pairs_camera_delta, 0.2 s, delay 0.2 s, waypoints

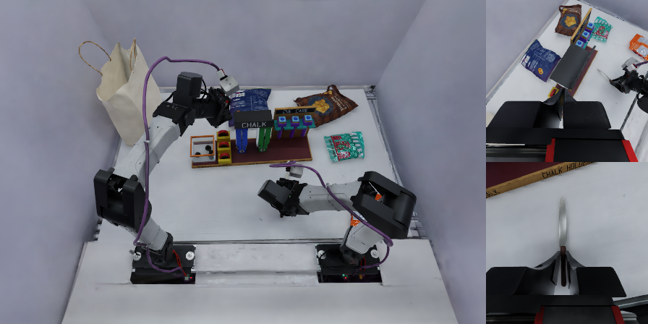R 155 129 1002, 14 -22 97, 98 18 -10, 12. L -44 -152 877, 72 -18 67, 56 73 -40, 0. Camera 954, 0 -49 -87

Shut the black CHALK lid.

R: position x=+0 y=-1 z=+0 rotation rx=+0.3 ry=+0.0 rz=-0.1 grip=+21 | L: position x=+0 y=+1 z=+1 rotation rx=-0.2 ry=-0.2 rz=+0.0
